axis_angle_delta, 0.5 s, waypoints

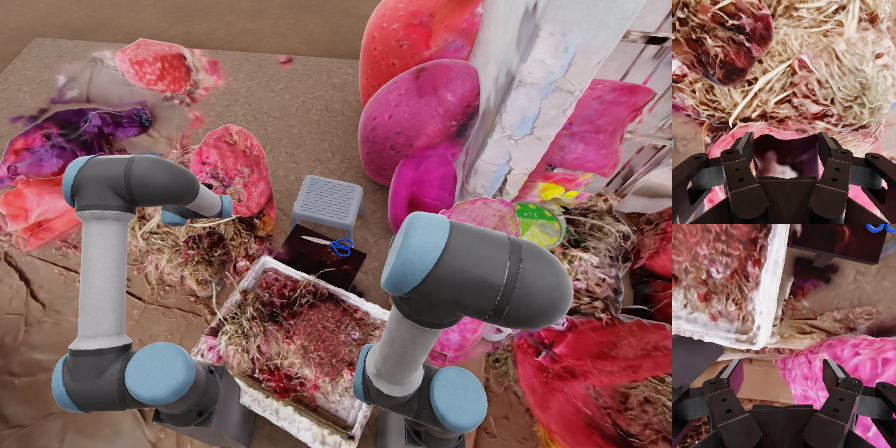R 362 -246 594, 1 2 -100, 98 -18 1, 70. L 727 554 432, 39 14 -91, 44 84 32, 56. Camera -171 -45 1630, 57 2 -82, 8 -100 3

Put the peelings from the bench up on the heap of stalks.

right position: 0.0 0.0 0.0; rotation: -0.37 0.30 0.88 0.1; gripper: 7.0
left position: 8.3 11.2 -7.0; rotation: -0.12 -0.29 0.95 26.5; gripper: 1.7
